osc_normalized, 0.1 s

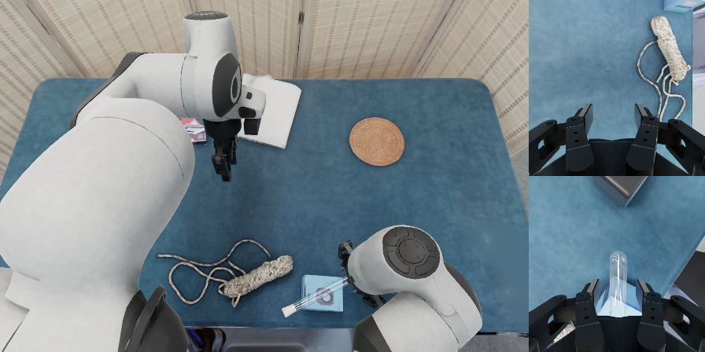R 313 -187 93, 0 0 -100, -88 -47 0, 42. L 534 94 164, -38 -4 -92, -92 8 38, 48. Camera 230 -7 857, 38 3 -92, 5 -100 -1

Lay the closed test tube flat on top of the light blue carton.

[0.002, 0.000, 0.002, 0.000, 0.000, 0.000, 0.02, 0.000, 0.000, 0.000, 0.000, 0.000, 0.000, -0.13]
